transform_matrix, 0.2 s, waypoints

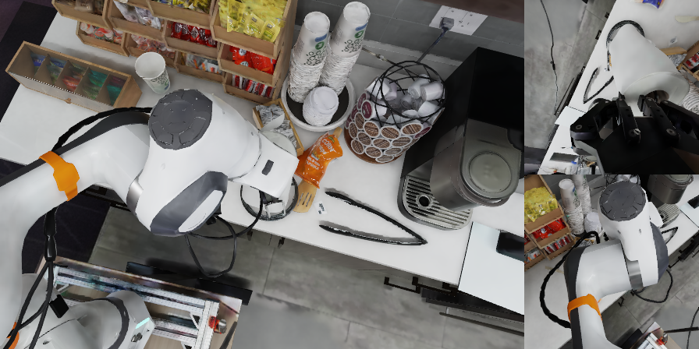R 383 -315 533, 16 -29 -94, 89 46 1, 26. Camera 199 -334 1177, 27 6 -96, 23 -97 0
matrix: -0.428 0.890 0.160 0.383 0.842 0.457 -0.286 -0.315 -0.328 0.012 -0.945 0.533; gripper: 0.026

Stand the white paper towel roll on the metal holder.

matrix: -0.415 0.895 0.162 0.386 0.848 0.446 -0.287 -0.319 -0.329 0.019 -0.944 0.518; gripper: 0.000
